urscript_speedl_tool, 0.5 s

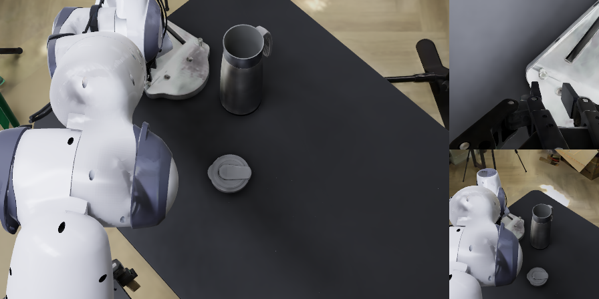R -167 1086 645, 0 100 0, 24 0 97, 30. Camera 1169, 0 92 39, 100 0 0

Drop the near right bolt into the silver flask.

speedl(in_tool([0.006, -0.003, 0.015, 0.00, 0.00, 0.00]), a=5)
rq_move(169)
